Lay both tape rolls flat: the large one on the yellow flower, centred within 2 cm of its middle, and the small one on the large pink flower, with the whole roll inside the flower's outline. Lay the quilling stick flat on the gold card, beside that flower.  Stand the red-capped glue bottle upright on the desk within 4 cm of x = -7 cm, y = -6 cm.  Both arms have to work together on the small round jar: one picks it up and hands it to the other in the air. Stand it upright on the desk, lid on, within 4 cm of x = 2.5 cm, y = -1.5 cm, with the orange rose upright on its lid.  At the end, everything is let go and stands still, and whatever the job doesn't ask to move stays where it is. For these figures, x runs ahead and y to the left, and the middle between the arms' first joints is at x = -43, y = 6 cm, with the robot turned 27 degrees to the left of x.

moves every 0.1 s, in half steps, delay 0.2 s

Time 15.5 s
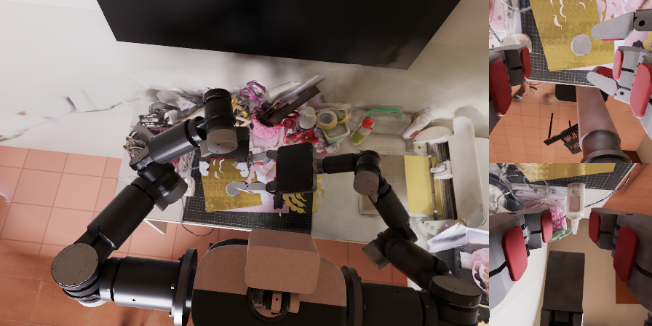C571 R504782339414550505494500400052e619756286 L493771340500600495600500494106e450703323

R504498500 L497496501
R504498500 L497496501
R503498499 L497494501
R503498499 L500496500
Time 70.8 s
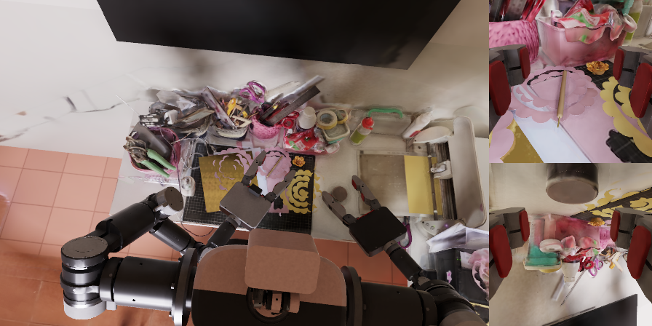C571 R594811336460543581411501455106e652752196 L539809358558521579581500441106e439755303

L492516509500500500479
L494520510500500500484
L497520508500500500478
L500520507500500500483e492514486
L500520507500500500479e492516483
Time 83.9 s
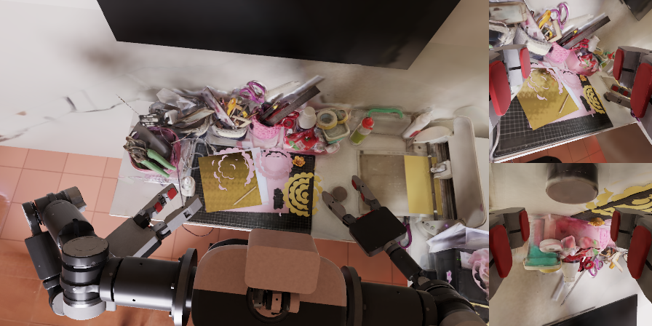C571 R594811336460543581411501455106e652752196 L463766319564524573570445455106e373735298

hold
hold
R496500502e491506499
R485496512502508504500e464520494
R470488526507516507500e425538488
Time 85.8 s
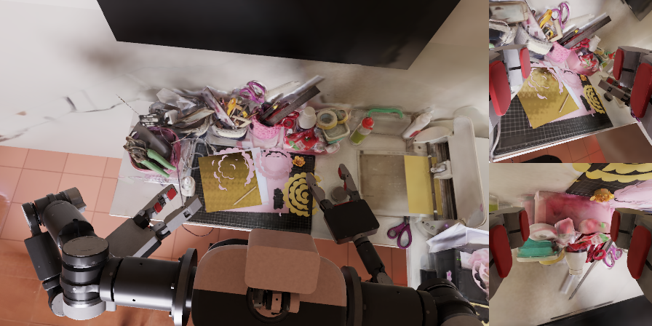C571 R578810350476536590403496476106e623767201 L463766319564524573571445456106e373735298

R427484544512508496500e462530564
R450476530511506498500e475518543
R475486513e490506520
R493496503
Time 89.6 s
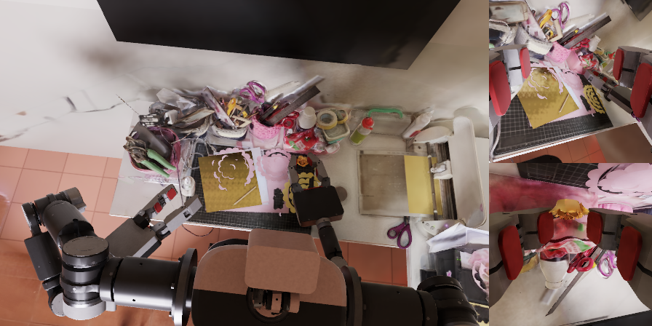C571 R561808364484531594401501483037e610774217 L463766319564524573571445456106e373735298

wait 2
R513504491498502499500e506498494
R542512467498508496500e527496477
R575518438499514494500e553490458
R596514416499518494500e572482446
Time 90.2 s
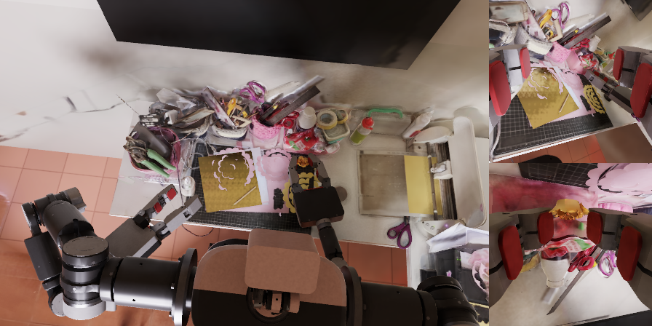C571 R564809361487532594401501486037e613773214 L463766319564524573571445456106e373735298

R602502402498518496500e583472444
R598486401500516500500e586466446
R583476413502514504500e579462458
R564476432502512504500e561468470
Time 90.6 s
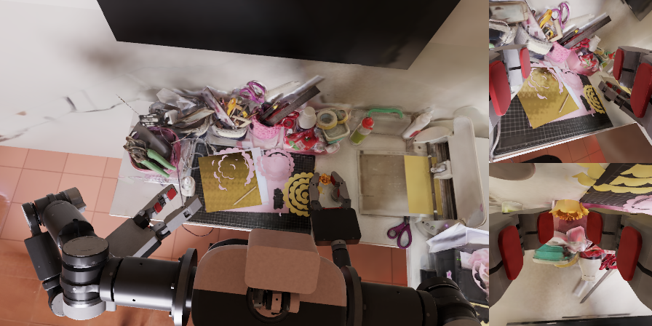C571 R587809342501532595400503500037e627769205 L463766319564524573571445456106e373735298

R538484458501506503500e538480484
R511494483e516490494
R500498496
hold
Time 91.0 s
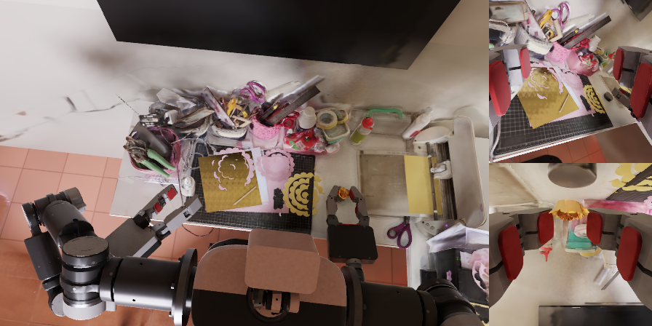C571 R596805333505531595400500505037e636764200 L463766319564524573571445456106e373735298

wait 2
R500506507
R500514512
R500516512
R499518509
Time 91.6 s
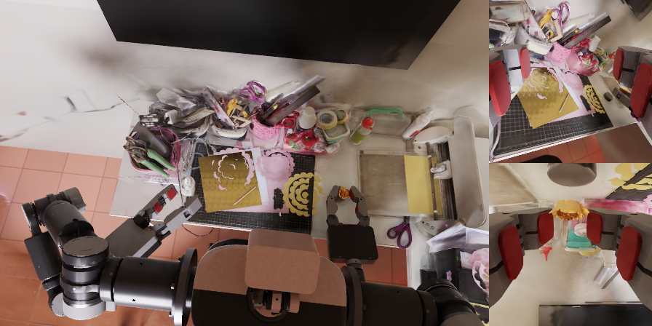C571 R596806334505531595400500505037e637764200 L463766319564524573571445456106e373735298

R500518507e489502498
R501518503e488502497
R502516501
R500512500
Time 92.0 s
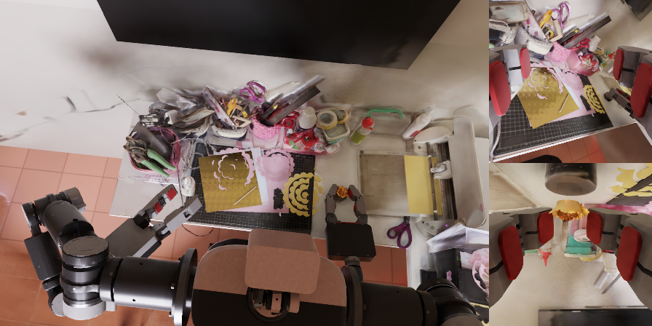C571 R596810335505531595400500506037e636765201 L463766319564524573571445456106e373735298

R500504500500500500517
R500500500500500500517
R500500500500500500505
hold
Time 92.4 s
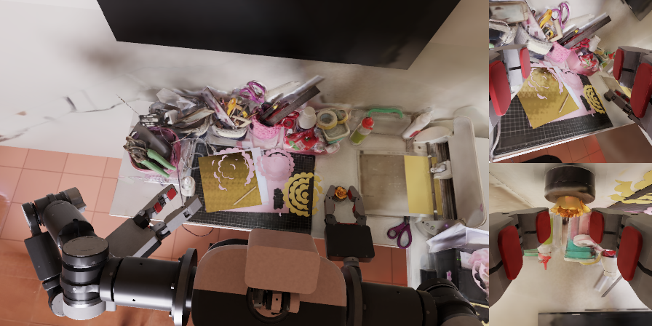C571 R596812335505531595400500505054e635765201 L463766319564524573571445456106e373735298

hold
hold
hold
hold
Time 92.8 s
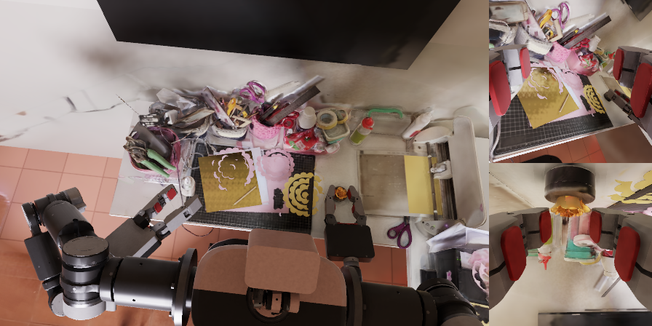C571 R596812335505531595400500505053e635765201 L463766319564524573571445456106e373735298

hold
hold
hold
hold
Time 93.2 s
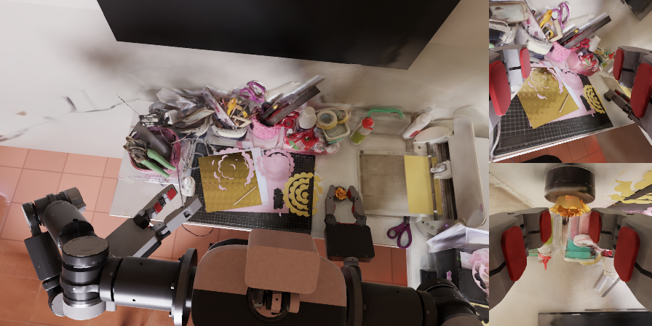C571 R596812335505531595400500505048e635765201 L463766319564524573571445456106e373735298

hold
hold
hold
hold
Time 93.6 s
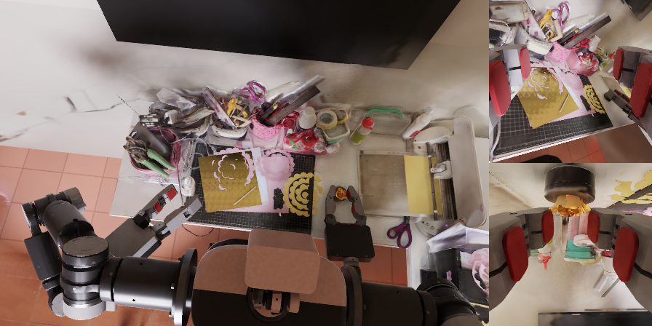C571 R595812335505531595400500505053e635765201 L463766319564524573571445456106e373735298

hold
R500500500500500500505
hold
hold
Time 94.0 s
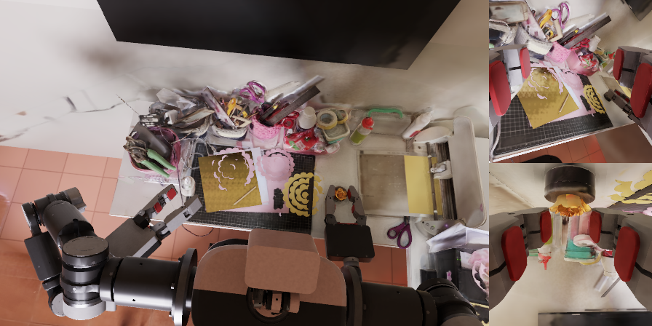C571 R595812335505531595400500505053e635765201 L463766319564524573571445456106e373735298

R500500500500500500505
hold
hold
R500500500500500500505
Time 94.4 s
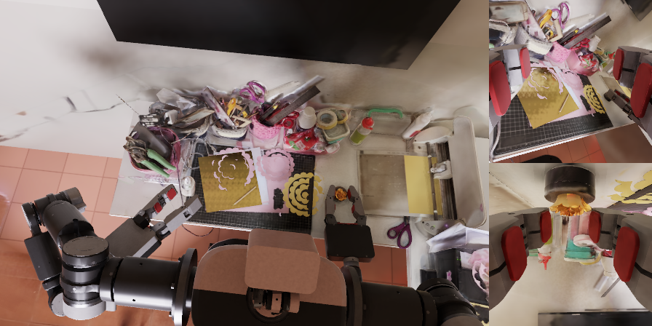C571 R595812335505531595400500505047e635765201 L463766319564524573571445456106e373735298

hold
hold
R500500500500500500505
hold
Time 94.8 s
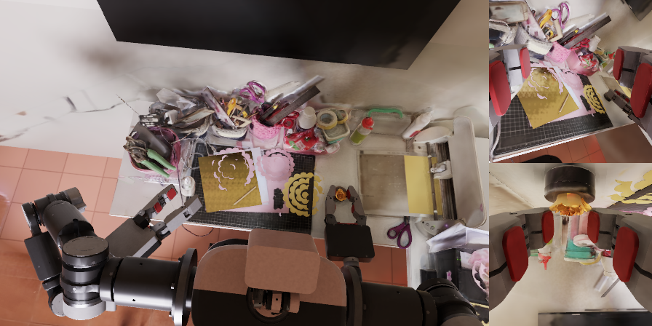C571 R595812335505531595400500505053e635765201 L463766319564524573571445456106e373735298

hold
hold
hold
hold
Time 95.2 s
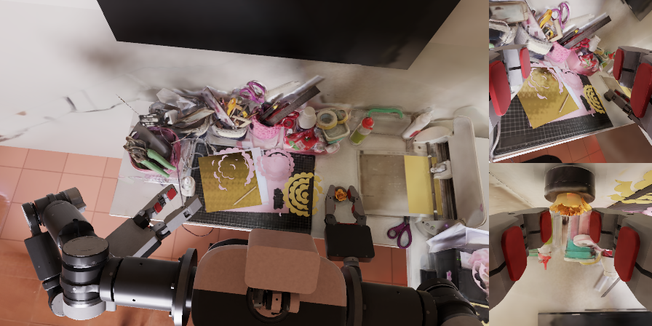C571 R595812335505531595400500505053e635765201 L463766319564524573571445456106e373735298

R500500500500500500505
hold
hold
R500500500500500500505
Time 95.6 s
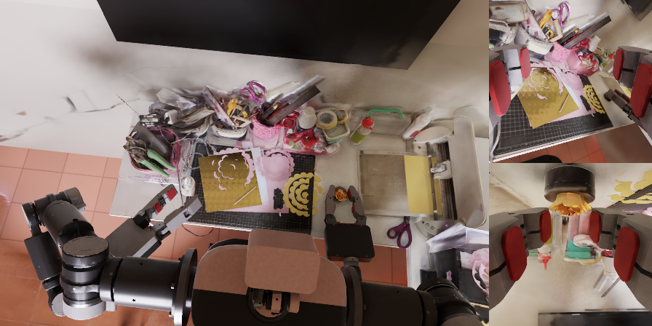C571 R595812335505531595400500505048e635765201 L463766319564524573571445456106e373735298

hold
hold
R500500500500500500505
hold
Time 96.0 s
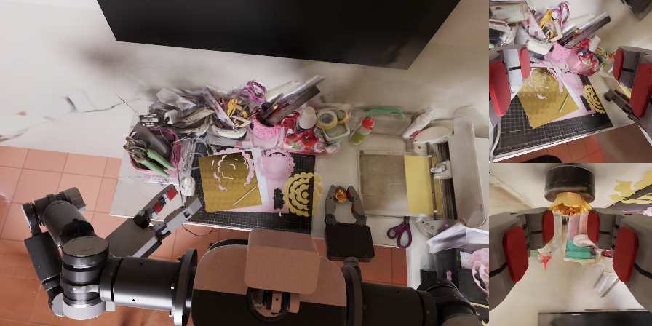C571 R595812335505531595400500505053e635765201 L463766319564524573571445456106e373735298

hold
R500500500500500500505
R500500500500500500516
R500498500500500500516
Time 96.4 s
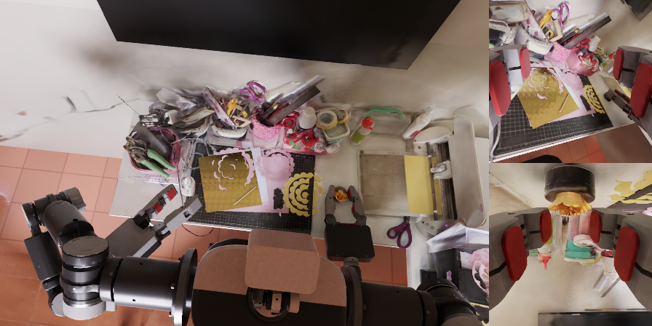C571 R595812335505531595400500505053e635765201 L463766319564524573571445456106e373735298

R500494500500500500520
R500490500500500500515
R499484497500500500530
R500480496500500500524
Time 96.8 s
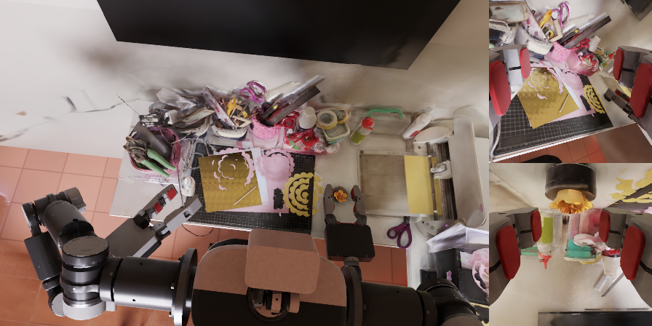C571 R596810335505531595400500505083e635765201 L463766319564524573571445456106e373735298

R500480496500500500509
R500480496
R499478494e488490481
R499478494e487490480
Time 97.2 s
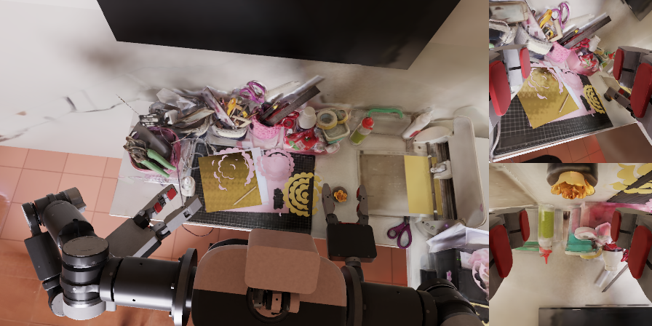C571 R596806334506531595400500506106e635764199 L463766319564524573571445456106e373735298

R502480494
R500480496
R499488497
hold
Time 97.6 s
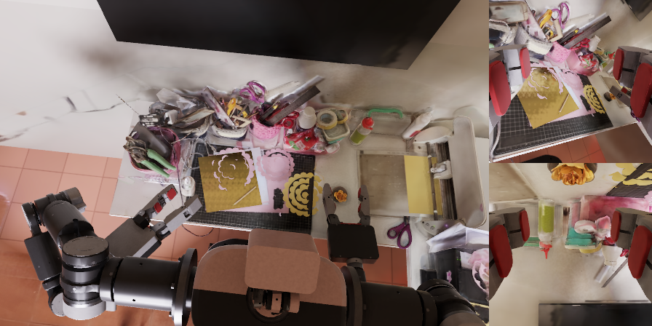C571 R596802333505531595400501505106e633762196 L463766319564524573571445456106e373735298

hold
hold
R498498503e499502502
R493492512504498500500e500504504
R485482524508494503500e501506510
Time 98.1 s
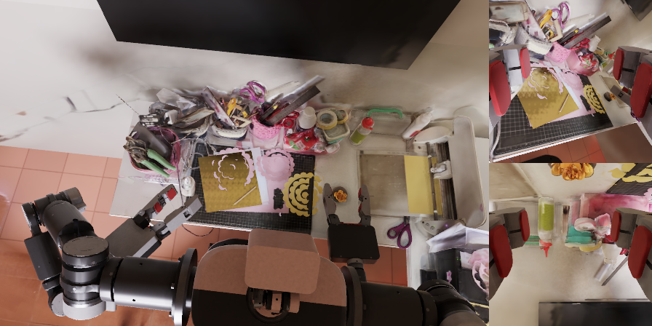C571 R595801333505531595400501505106e633762196 L463766319564524573571445456106e373735298

R480474535509492501500e502510515
R472466544511490502500e499514521
R465458551514488504500e501516524
R460452555515484502500e501516529
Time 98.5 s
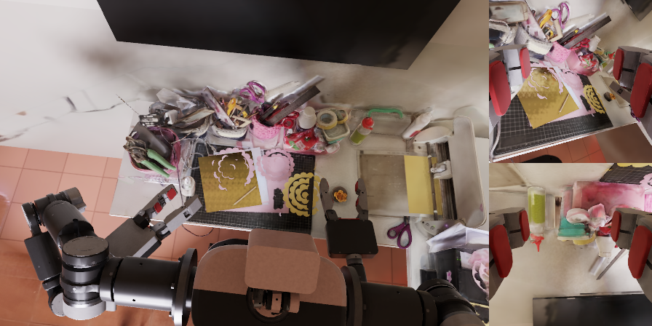C571 R590797340499525597400499499106e633764199 L463766319564524573571445456106e373735298

R456446558516482501500e500518533
R454446558516482501500e500520538
R451444559517480499500e499520542
R451442559515478498500e502520546
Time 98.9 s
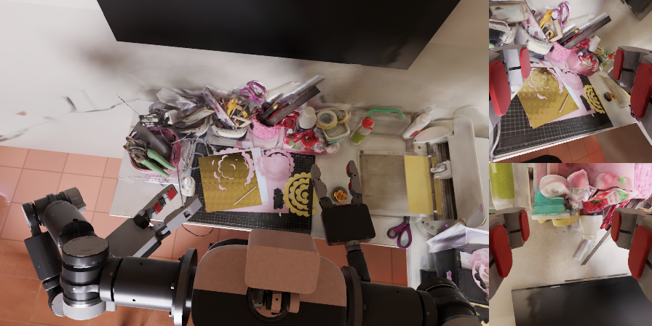C571 R581785352486514598401498486106e633768206 L463766319564524573571445456106e373735298

R452446557514478497500e500518549
R454450554512478496500e500518552
R458456552510478492500e501516555
R465460549508478491500e500514557
